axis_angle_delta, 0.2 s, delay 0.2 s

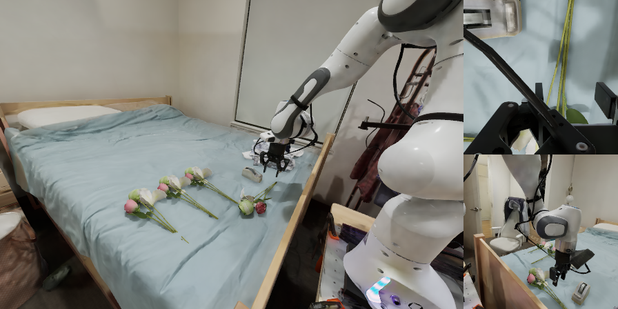R 417 -261 120, 2 2 -100, -100 -9 -2, 59. Camera 192 477 537, 48 -77 -42, -82 -57 10

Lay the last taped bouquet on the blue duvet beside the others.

position: -0.4 1.1 0.2; rotation: -0.71 0.54 -0.46 1.9; gripper: 6.0
